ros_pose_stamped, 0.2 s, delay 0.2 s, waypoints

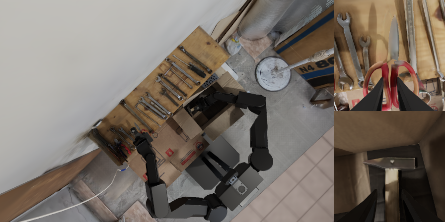R 470 -203 35, 11 56 -82, 98 -22 -2, 36. L 608 206 352, 34 -5 -94, -15 -99 -1, 20. Camera 582 17 1472, 2 -3 -100, -70 -71 0
right_pose: {position: {x: 0.4704, y: -0.2030, z: 0.0345}, orientation: {x: -0.746, y: -0.594, z: -0.231, w: 0.194}}
right_gripper: {position: 0.0364}
left_pose: {position: {x: 0.6083, y: 0.2058, z: 0.3525}, orientation: {x: 0.982, y: -0.077, z: 0.172, w: 0.011}}
left_gripper: {position: 0.0199}

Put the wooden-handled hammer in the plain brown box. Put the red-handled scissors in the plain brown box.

right_pose: {position: {x: 0.4721, y: -0.2026, z: 0.0999}, orientation: {x: -0.742, y: -0.596, z: -0.240, w: 0.193}}
right_gripper: {position: 0.0380}
left_pose: {position: {x: 0.6069, y: 0.2043, z: 0.3525}, orientation: {x: 0.981, y: -0.077, z: 0.175, w: 0.011}}
left_gripper: {position: 0.0000}
